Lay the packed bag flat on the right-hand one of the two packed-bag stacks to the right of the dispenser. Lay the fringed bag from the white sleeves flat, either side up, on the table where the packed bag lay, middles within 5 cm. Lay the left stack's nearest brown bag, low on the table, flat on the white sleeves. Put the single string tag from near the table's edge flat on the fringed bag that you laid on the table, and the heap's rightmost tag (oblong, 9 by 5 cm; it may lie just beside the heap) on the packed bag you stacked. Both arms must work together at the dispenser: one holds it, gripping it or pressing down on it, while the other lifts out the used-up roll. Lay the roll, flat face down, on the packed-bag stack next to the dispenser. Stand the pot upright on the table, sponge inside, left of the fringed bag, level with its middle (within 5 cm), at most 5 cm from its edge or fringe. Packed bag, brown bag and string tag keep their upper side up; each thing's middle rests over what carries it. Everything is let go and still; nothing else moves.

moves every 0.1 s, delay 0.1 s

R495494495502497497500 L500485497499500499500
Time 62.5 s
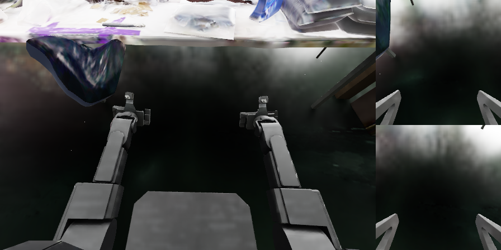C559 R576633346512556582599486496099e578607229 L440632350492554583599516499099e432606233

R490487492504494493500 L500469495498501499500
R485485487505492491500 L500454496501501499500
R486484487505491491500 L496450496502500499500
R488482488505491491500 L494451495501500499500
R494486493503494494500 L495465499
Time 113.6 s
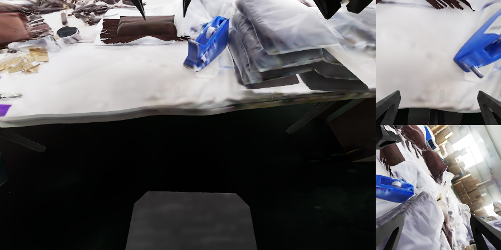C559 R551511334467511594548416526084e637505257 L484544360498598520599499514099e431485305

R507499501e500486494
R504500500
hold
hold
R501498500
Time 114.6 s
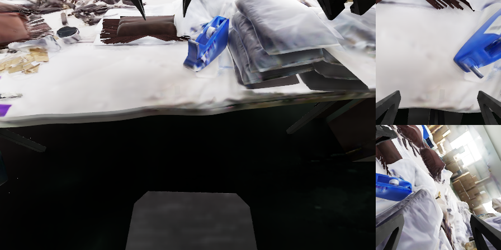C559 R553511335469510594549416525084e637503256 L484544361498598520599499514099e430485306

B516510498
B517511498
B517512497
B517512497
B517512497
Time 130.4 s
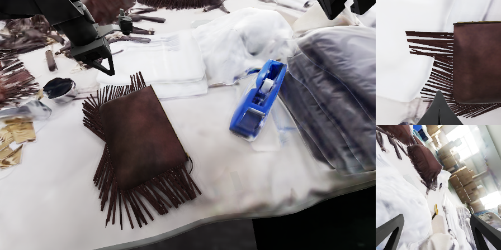C559 R554510336469510594549417525084e638502257 L448566332511599505542500409000e387494281

L498499501
L498500500
hold
hold
hold
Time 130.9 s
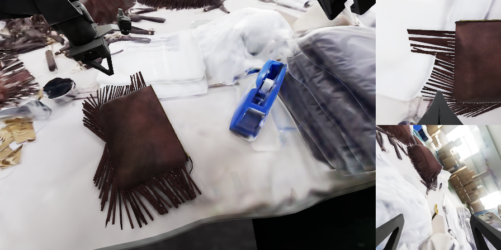C559 R554510336469510594549417525084e638502257 L448566332511599505543500410000e387494282

hold
L511508506
L521516512500499500500
L528523514499499501500
L533526513
L521517508499501501500
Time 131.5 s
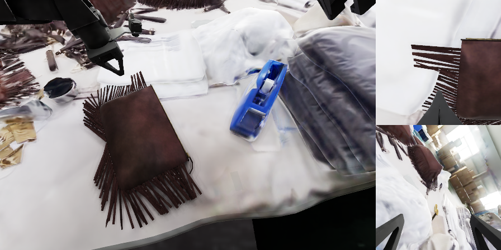C559 R554510336469510594549417525084e638502257 L456572337512599506546500411000e392496287

L513519505
L512523505
L514524497
L514518489e505515509
L514509483e500511503
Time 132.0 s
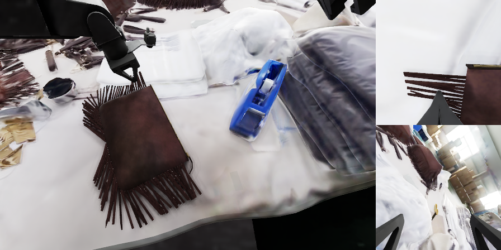C559 R554510336469510594549417525084e638502257 L458580339510599507549501413000e396499293

L520505477498503499500
L522500474499505499500
L524499472500506499500
L525499469500508499500
L524499469499508499500
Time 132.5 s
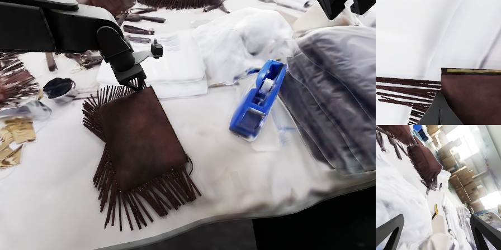C559 R554510336469510594549417525084e638502257 L465581329510599506547500411000e396501293

L523499469499508499500
L523499469500509499500e503508505
L524500468500510500500e504510506
L524503467498510499500
L521505470498510499500
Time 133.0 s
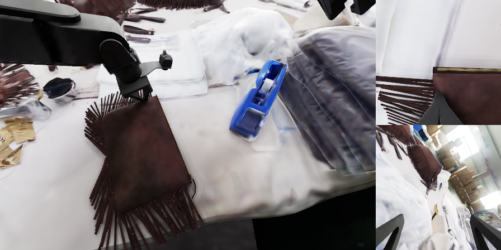C559 R554510336469510594549417525084e638502257 L470580319511599506541501409000e396502294

L519505473499508499500
L514504480499506500500
L512504484498506500500
L509492490498504499500
L507481493499504499500
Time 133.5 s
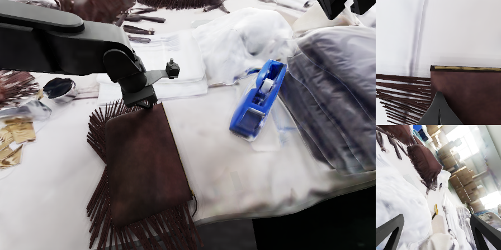C559 R554510336469510594549417525084e638502257 L473581313511599505536501407000e397502294

L505473497499503499500
L504468504
L496472515503494499514
L488475523503486498510
L483477528503482498518
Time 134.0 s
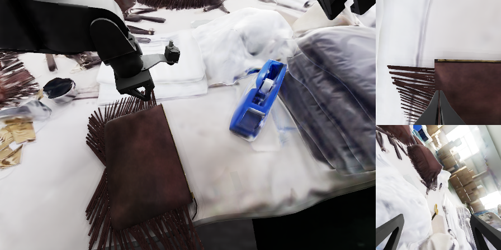C559 R554510336469510594549417525084e638502257 L472569316511599505540500409010e396497292

L482478530503482498510
L488484522502488498506
L487484524502488498512
L485482525502485498512e498487493
L487482524503487498507e500486494
